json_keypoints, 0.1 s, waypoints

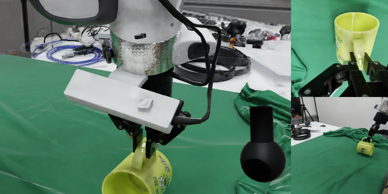R 378 -148 118, 26 13 -96, -2 99 13, 17. Camera -152 -398 459, 83 39 -40, 42 -91 0
{"arm": {"points": [347.2, -163.6, 233.4, 378.2, -166.5, 116.1, 377.4, -129.4, 120.9]}}

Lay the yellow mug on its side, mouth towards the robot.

{"arm": {"points": [352.6, -162.5, 234.9, 385.7, -156.0, 119.3, 384.9, -136.2, 121.9]}}
